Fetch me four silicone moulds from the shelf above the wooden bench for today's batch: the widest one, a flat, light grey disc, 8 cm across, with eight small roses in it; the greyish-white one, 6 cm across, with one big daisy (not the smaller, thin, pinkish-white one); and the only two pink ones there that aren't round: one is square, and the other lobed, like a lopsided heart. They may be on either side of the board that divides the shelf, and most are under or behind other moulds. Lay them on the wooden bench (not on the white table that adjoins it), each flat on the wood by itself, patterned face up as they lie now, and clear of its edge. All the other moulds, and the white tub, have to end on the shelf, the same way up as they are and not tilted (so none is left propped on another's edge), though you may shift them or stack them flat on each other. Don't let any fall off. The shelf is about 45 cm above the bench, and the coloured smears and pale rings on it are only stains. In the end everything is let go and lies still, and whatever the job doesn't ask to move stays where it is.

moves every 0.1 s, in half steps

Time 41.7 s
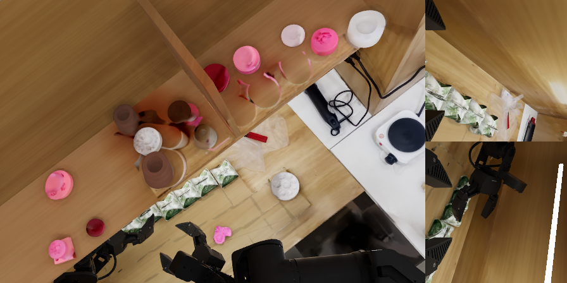C570 R413752259426556538548503588075e544723232 L379796289537558573589500455108e354780164

R479378477507476504500e490442515
R480378472505478505500e483446515
R475380467503480505500
R471382468505480505500
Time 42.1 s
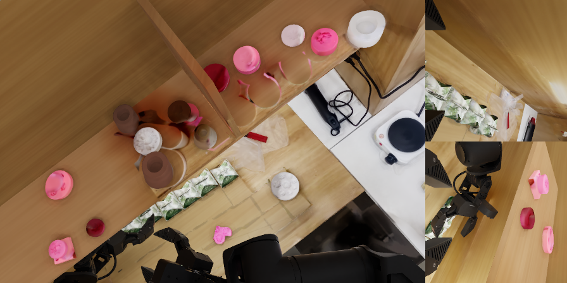C570 R409729252419553526533503595075e540711235 L379796289537558573589500455108e354780164

R460390465505480503500
R449394464505480505500
R438414469505482505500e438458523
R434434478503486505500e434468524
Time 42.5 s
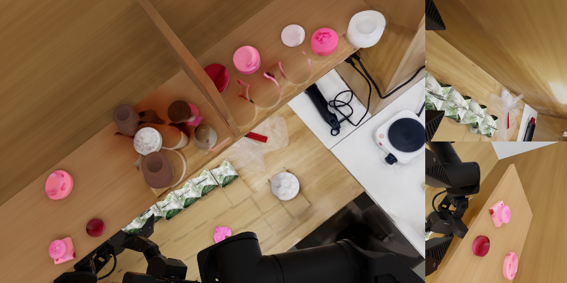C570 R398711245415550516519501598075e530700239 L379796289537558573589500455108e354780164

R432450485502490506500
R434460495501492504500
R435468503501494504500
R437470513501496504500
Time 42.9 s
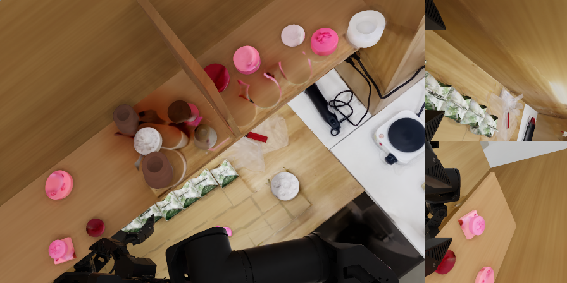C570 R384703244412547511514501599075e519695242 L379796289537558573589500455108e354780164

R445472519
R454474523501498502500e469456492
R466478519e480454489
R468470535
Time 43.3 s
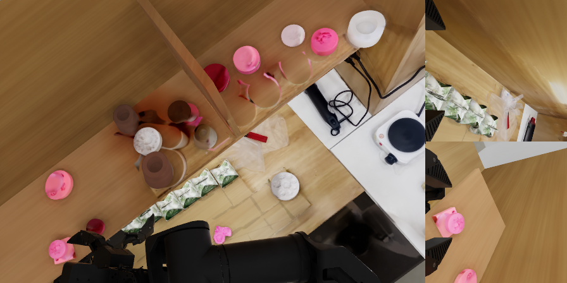C570 R375698249412546510512502599075e512689241 L379796289537558573589500455108e354780164

R462458543
R477470531
R492490510e496482493
Re505488495
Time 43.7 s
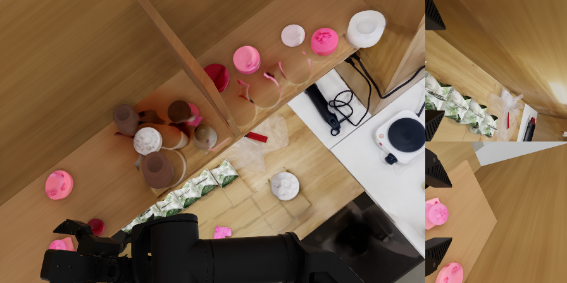C570 R371693253412546510512502599075e507684240 L379796289537558573589500455108e354780164

hold
hold
hold
hold
R488518501500498500488
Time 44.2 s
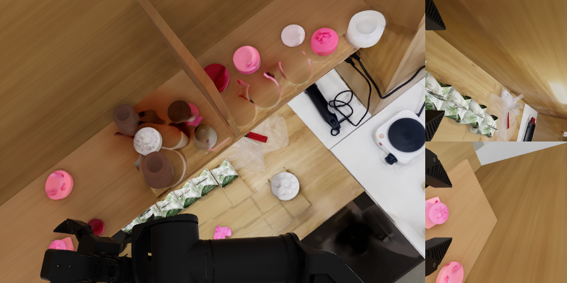C570 R371693253412546510512501599073e507684239 L379796289537558573589500455108e354780164

R478532504500498500488
R478540502499500498490
R482532501e495496497
R484524502e499488496
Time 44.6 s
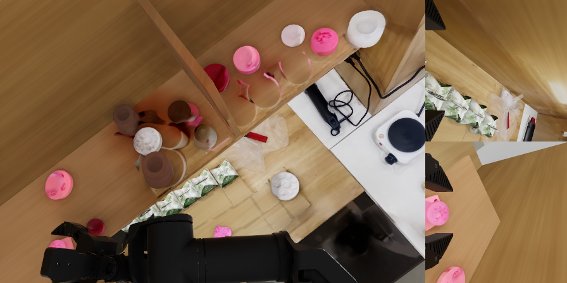C570 R366699254412546510512502599063e505685240 L379796289537558573589500455108e354780164

R488522503
R490518503
R492516500
R492514502e501488496
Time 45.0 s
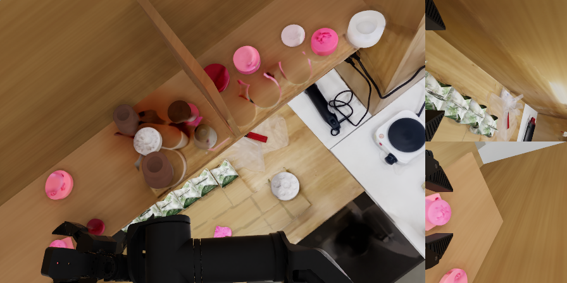C570 R365702254412546510512502599063e504685240 L379796289537558573589500455108e354780164

R492512502e502482493
R495514503
R494510502
R496506499
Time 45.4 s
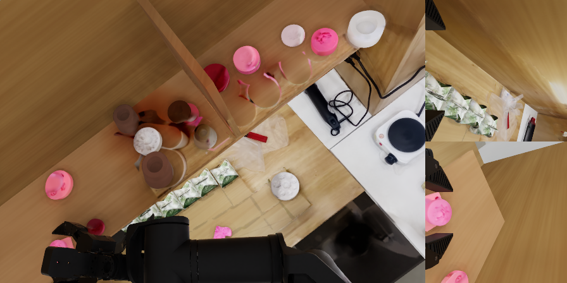C570 R364704254412546510512501599063e504683239 L379796289537558573589500455108e354780164

hold
hold
hold
R501502502501500502461
R500502500500500500461
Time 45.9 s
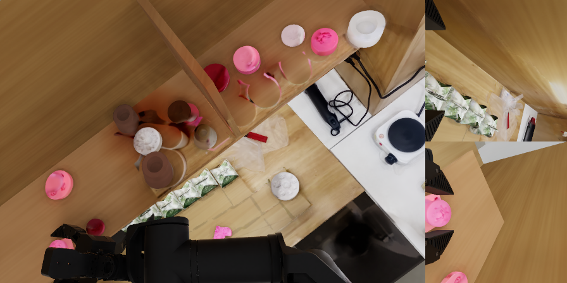C570 R363705254412546510512501599045e504683239 L379796289537558573589500455108e354780164

R501496502500500500470
R501488502500500500487
R500470500500500500487e502466483
R500456500501500502487e501456479
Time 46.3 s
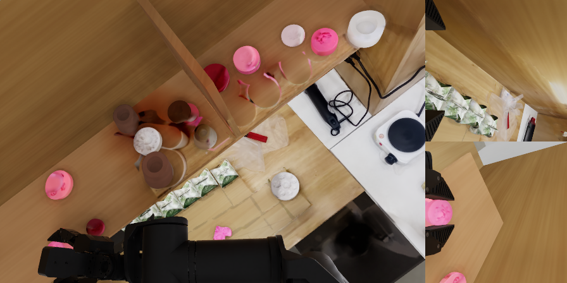C570 R363702254412546509511502599037e504680238 L379796289537558573589500455108e354780164

R502468506
R502488506
hold
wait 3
R506502523
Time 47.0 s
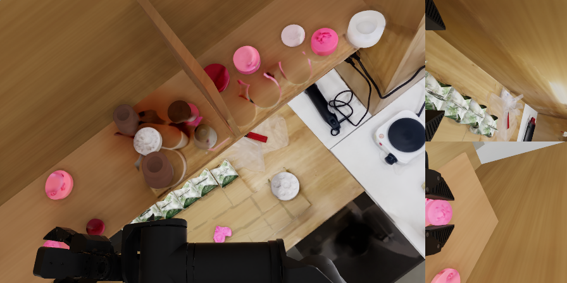C570 R363699255412546510511501599037e504678237 L379796289537558573589500455108e354780164

R513506548
R520512567
R520514567
R513510542
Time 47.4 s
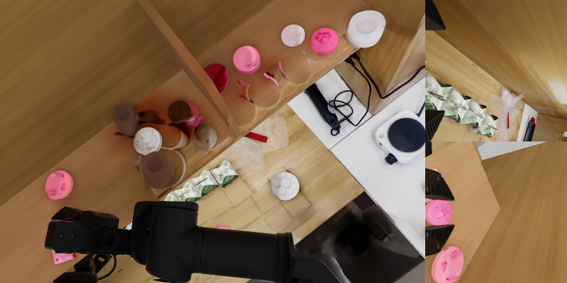C570 R367700266411545510512501599037e505679238 L379796289537558573589500455108e354780164

R509510535
R509510535
R511512541
R510508528
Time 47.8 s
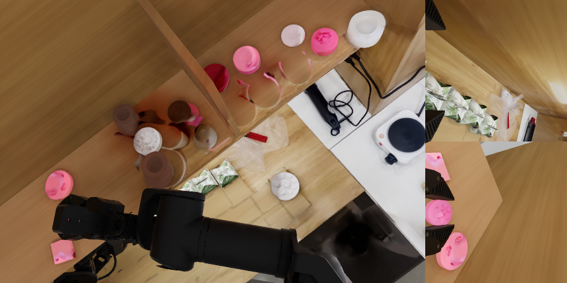C570 R368702272412546510511501599037e506680238 L379796289537558573589500455108e354780164

R507512519
R504514514
R503516512e502498499
R503514510e501496498
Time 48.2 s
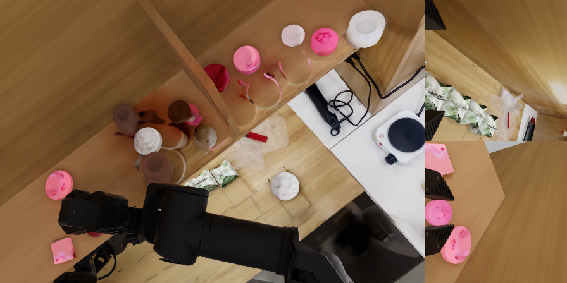C570 R369705275411545510512501599037e506681239 L379796289537558573589500455108e354780164

R505514509
R502512506
R502512506
R501510504
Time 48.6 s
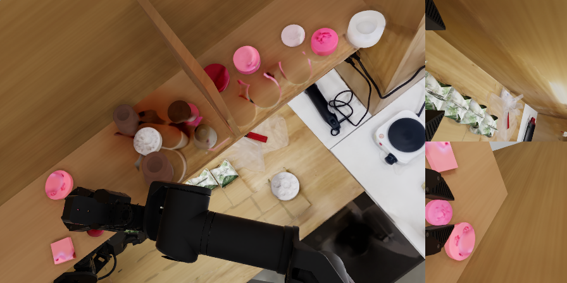C570 R369707276412546510512501599037e507682239 L379796289537558573589500455108e354780164

R502506501
hold
hold
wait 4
R500498500500500500536
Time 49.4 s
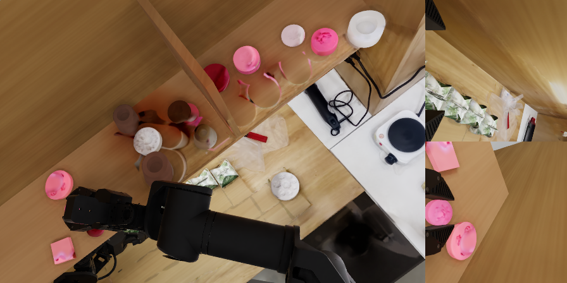C570 R370707277412546510512501599040e507682239 L379796289537558573589500455108e354780164

R500494500500500500536
R506482490499494498529
R511470478499488498512
R511466462502480499500
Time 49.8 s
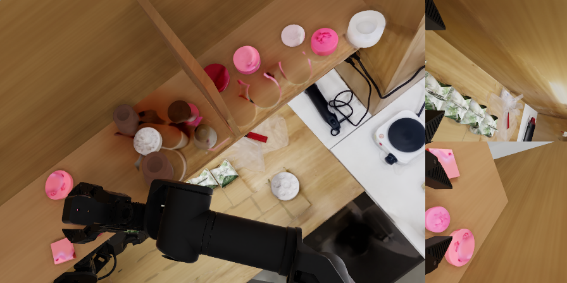C570 R371704272412547503504502600071e507680238 L379796289537558573589500455108e354780164

R511472449501472498500
R506478447501474498500
R501478456502482499500
R499482465502488499500
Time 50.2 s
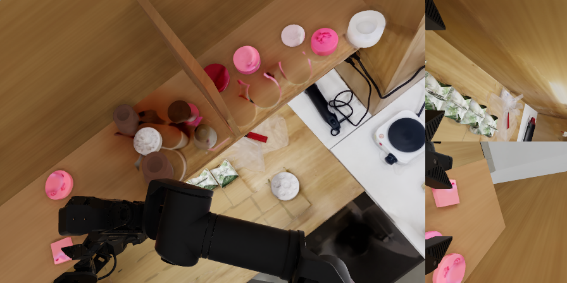C570 R372700263413548489488501599071e507678237 L379796289537558573589500455108e354780164

R496476464501488502500
R494468454501486502500
R493480465501488502500
R494494479501490504500
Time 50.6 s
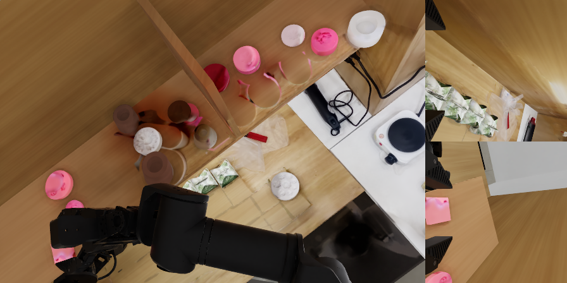C570 R371696255413546481479501598071e507676236 L379796289537558573589500455108e354780164

R497502488501490502500
R498504492498492501500
hold
hold
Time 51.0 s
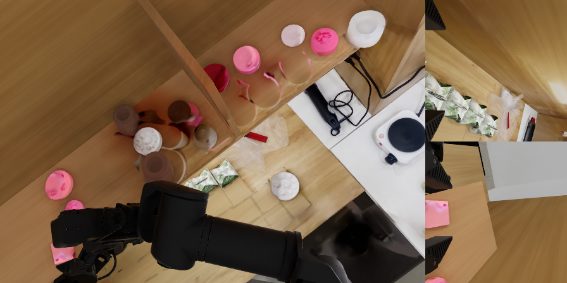C570 R371697254414546477475501597071e506677237 L379796289537558573589500455108e354780164

hold
hold
R489518499
R481532497
R481536493
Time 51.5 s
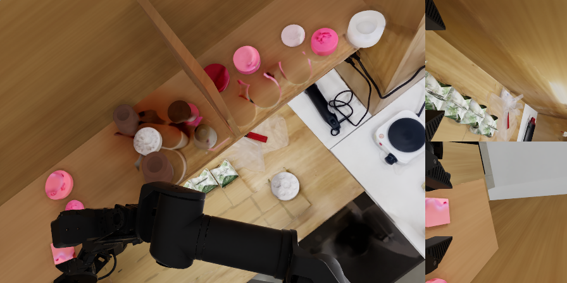C570 R369700254414545478475501597071e505679237 L379796289537558573589500455108e354780164

R485528492
R488524495
R488522495
R491516496
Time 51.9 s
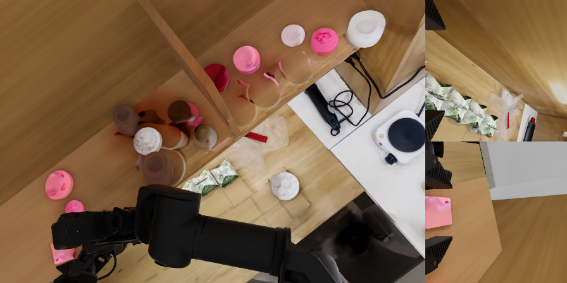C570 R366704253414545478475501597071e504681239 L379796289537558573589500455108e354780164

R493514496502500499500
R493512498
R493514496
R493514496
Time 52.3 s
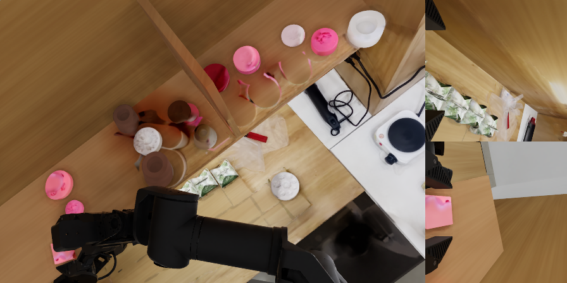C570 R365707253414546478476500597071e503682239 L379796289537558573589500455108e354780164

R495510495
R497504497
hold
hold
hold
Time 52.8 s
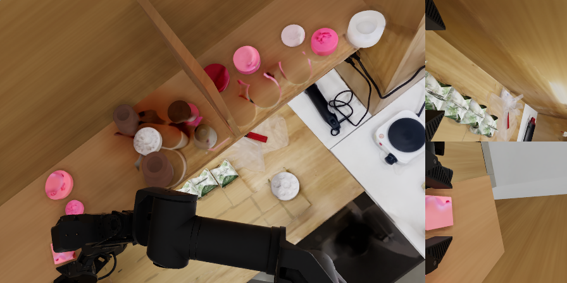C570 R364707253414546478475500597071e502682239 L379796289537558573589500455108e354780164

R500502500498500501462
R500502500498500501462
R500494500500500500471
R500488500500500500487
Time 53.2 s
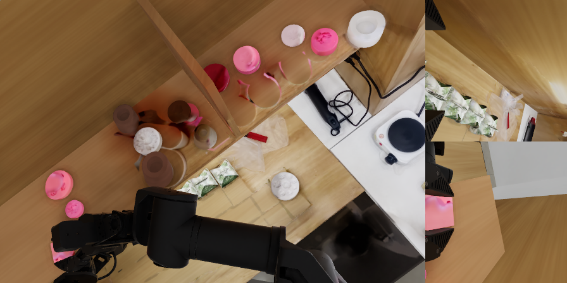C570 R364707253414546478475501597048e502682239 L379796289537558573589500455108e354780164

R511472501500500500487
R520456505500500500487
R514464507
R505484505
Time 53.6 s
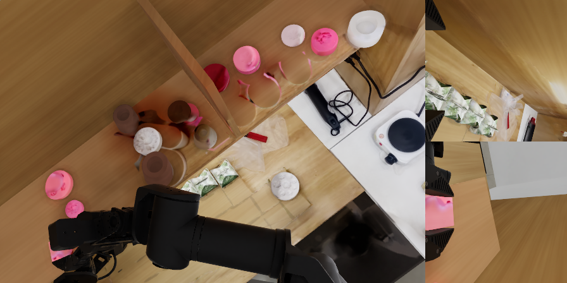C570 R367702254414546478475500597048e504679238 L379796289537558573589500455108e354780164

hold
hold
R520494482
R538490465
R548490456501502502490
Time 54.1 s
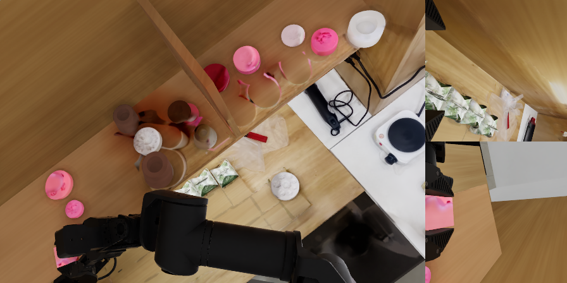C570 R372701249414546479476501597048e510679237 L379796289537558573589500455108e354780164

R551494451
R553506451500504500490
R552514455500506500490
R545536467500506500490
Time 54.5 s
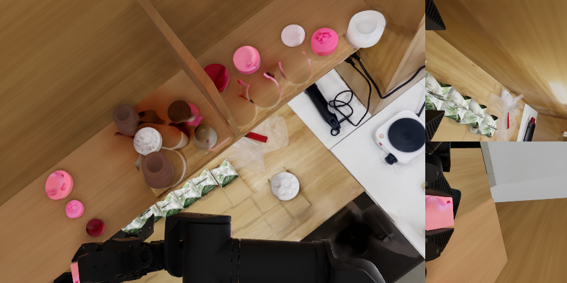C570 R382703241413546482480500598048e522681235 L379796289537558573589500455108e354780164

R536552478498508501490
R528566488498510501490
R521570494498508501490e528556511
R518572497498506499490e523560515
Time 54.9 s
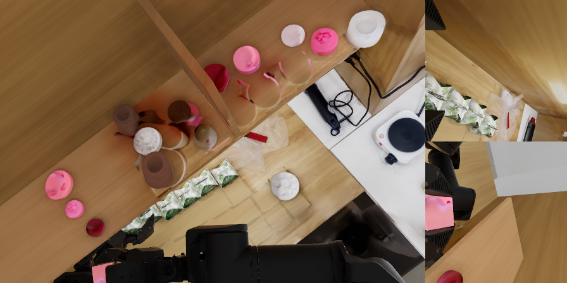C570 R387716239412546488487500599048e529689236 L379796289537558573589500455108e354780164

R516568498498504499490
R516568500498504501490
R517570502
R519572501498504501490
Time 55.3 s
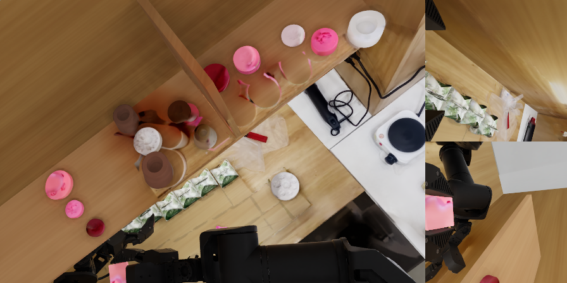C570 R390730240411545491490500599048e533699237 L379796289537558573589500455108e354780164

R518572504498506501490e519562501
R517574502e517566502
R516570500498504499490
R516570500
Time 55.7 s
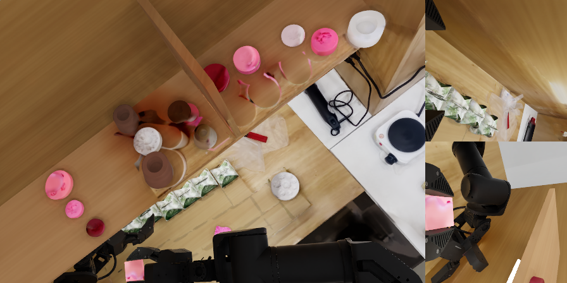C570 R393744241411546494493500600048e537710237 L379796289537558573589500455108e354780164

R516570500498502501490
R517572502496504501490e516562490
R517572502e515564488
R515572502498504499490
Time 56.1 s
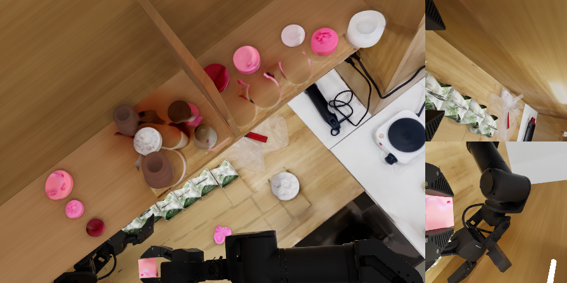C570 R397758242411546496495500600048e540721235 L379796289537558573589500455108e354780164

R515572502
R515572502498504501490
R516572504496506501490e513558478
R516574506496506499490e512558476
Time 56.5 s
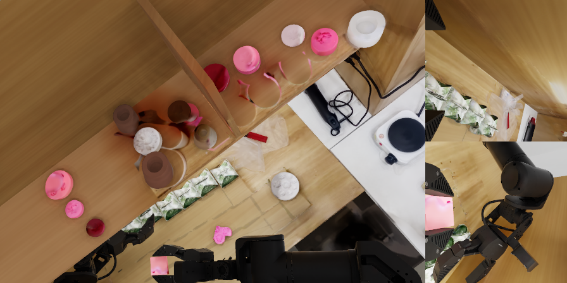C570 R399772243411545498498500600048e542730232 L379796289537558573589500455108e354780164

R516574504
R514572507498504501490
R516572506498506501490
R516574504
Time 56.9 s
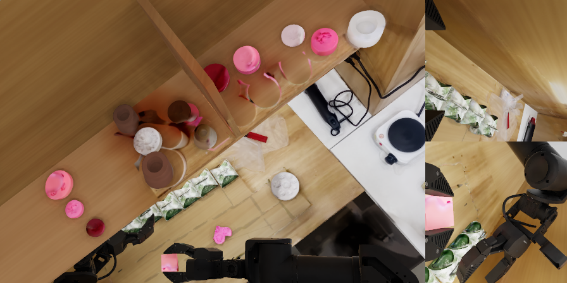C570 R402786245411545501501500600048e544739227 L379796289537558573589500455108e354780164

R514574505498504499490
R514576507498506499490e501550473
R514574505e500552471
R512572505498506501490
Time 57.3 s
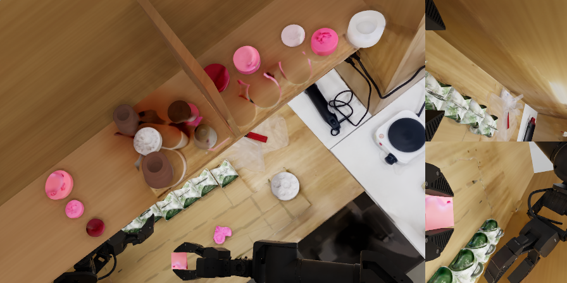C570 R405801246411545503504500600048e544747223 L379796289537558573589500455108e354780164

R510570508
R506548500
R504540499
R502540501498502501490
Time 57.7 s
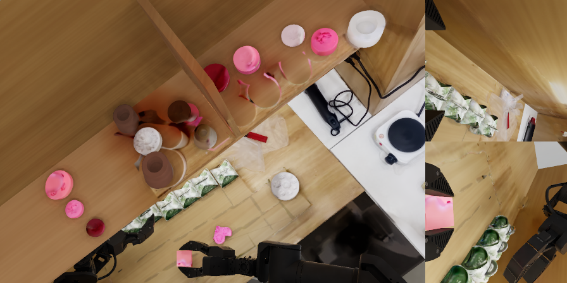C570 R406810247411545505506500600048e543752220 L379796289537558573589500455108e354780164

R506548500
R501528498e496522486
R499522498e496520486
R499520502
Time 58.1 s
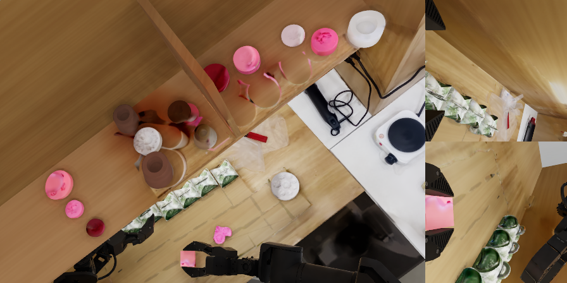C570 R407817247411546505506501600048e542756218 L379796289537558573589500455108e354780164

R501522502
R500516500
R499516498
R499514498
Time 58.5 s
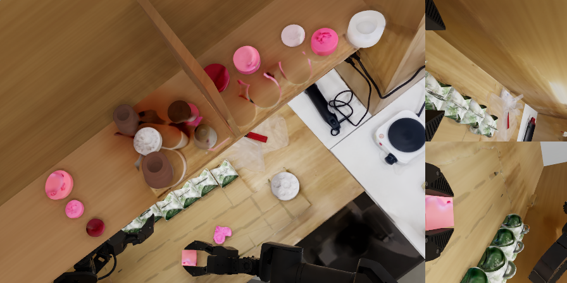C570 R407820248411546505507501600048e541757218 L379796289537558573589500455108e354780164

R499514498
R500514500
R499512498
R499506498
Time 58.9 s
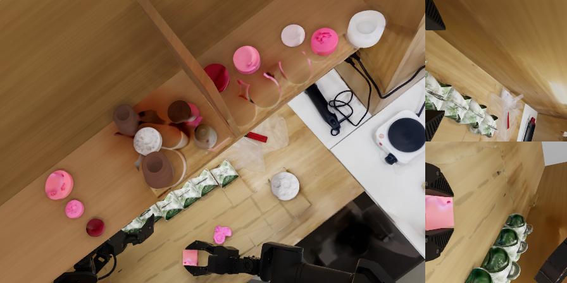C570 R407822248411546505507501600048e540758217 L379796289537558573589500455108e354780164

hold
hold
hold
R499498498500502500540
R500496500500502500540
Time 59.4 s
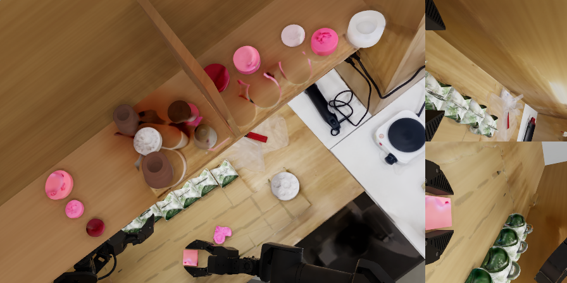C570 R406822247411545506507501600063e541758217 L379796289537558573589500455108e354780164

R509470502500500500535
R517446508500502500517
R520410521502504499506
R524392527501508498500
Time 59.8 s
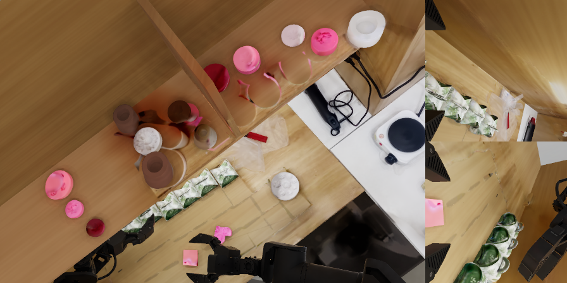C570 R410810248412547506509503600089e546752218 L379796289537558573589500455108e354780164

R523382533503510497500e537458498
R523382533503510497500e532464496
R519380534504514499500
R521380534503516497500
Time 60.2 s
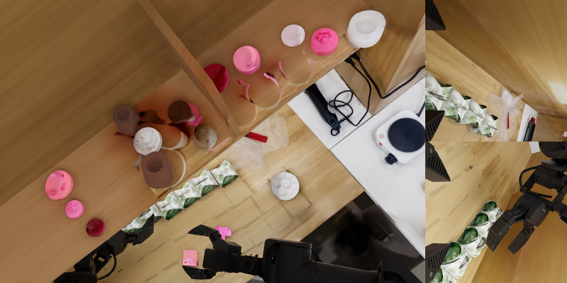C570 R414788254414549514518503598089e551743218 L379796289537558573589500455108e354780164

R521382532503516497500
R522380536503516497500
R521382534503518495500e502460516
R522380536503518497500e497462519
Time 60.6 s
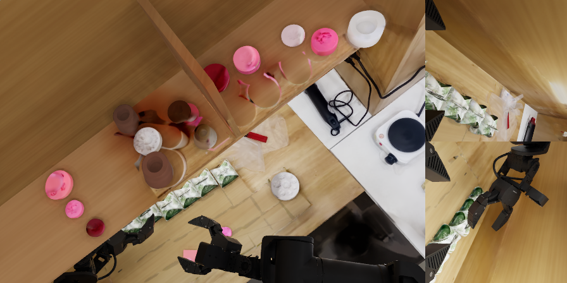C570 R419766261418552525531503595089e553733222 L379796289537558573589500455108e354780164

R518378528504518499500
R521382534503522495500
R519382532503522495500
R519380534503522497500e481436528
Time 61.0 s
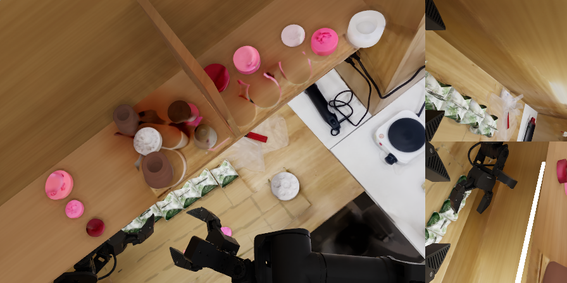C570 R424743266425555536546503589089e551721227 L379796289537558573589500455108e354780164

R521382534503524495500e478434525
R519380534501526496500
R514382538501530496500
R509382543501532498500
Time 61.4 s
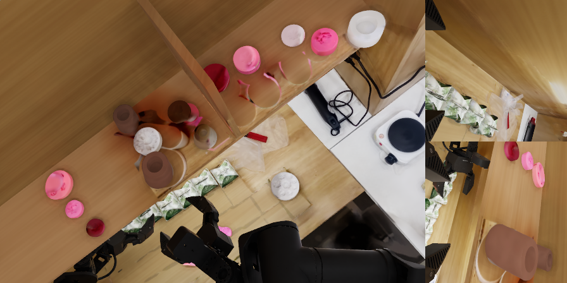C570 R427720273436558550563503577089e545706231 L379796289537558573589500455108e354780164

R499394552501524498500
R494400564501518498500
R491404569501510498500
R488404570502506499500e441444512
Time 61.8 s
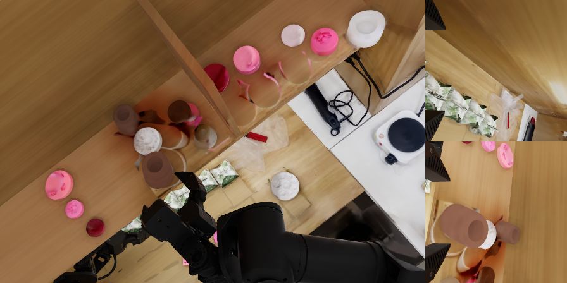C570 R426701286442559557571502570089e536691234 L379796289537558573589500455108e354780164

R491422558e447456510
R491436544
R498462523
R500484506
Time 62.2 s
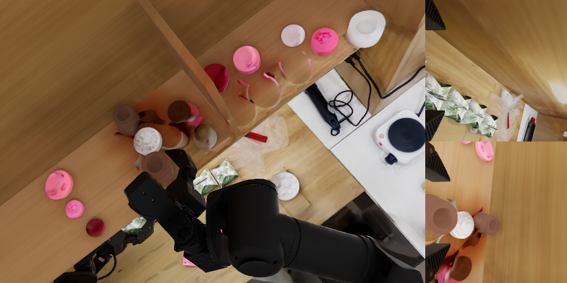C570 R425691294443558558572503569089e529685235 L379796289537558573589500455108e354780164

hold
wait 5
R497522503
R492544508
R490558509
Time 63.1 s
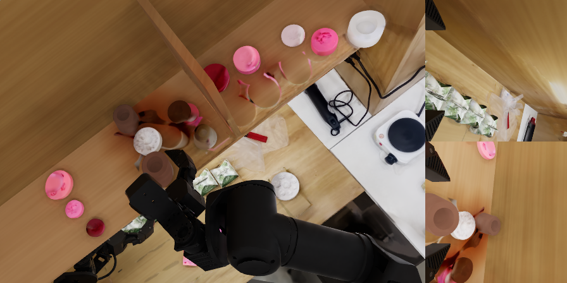C570 R423695295443558558572502569089e529688236 L379796289537558573589500455108e354780164

R490552509
R491544506
R495528503
R495524503
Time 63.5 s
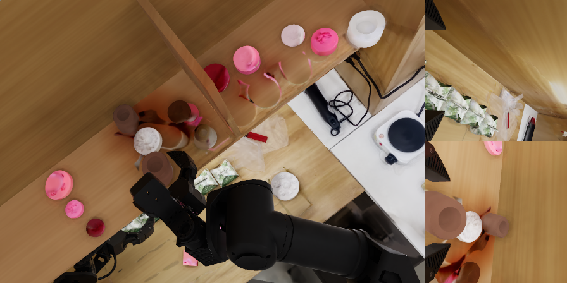C570 R422702296443558558572502569089e529692237 L379796289537558573589500455108e354780164

R493520506
R493522506
R493520504
R495518503
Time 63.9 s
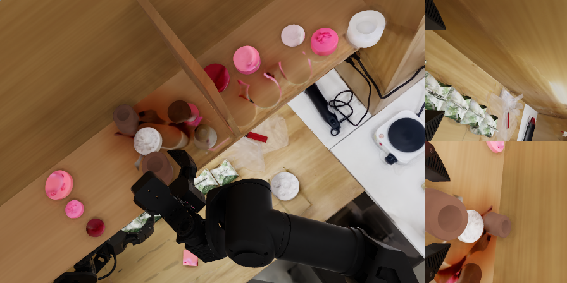C570 R421705297443558558572502569089e529694238 L379796289537558573589500455108e354780164

R494516502
R494516502
R494516502
R496512501
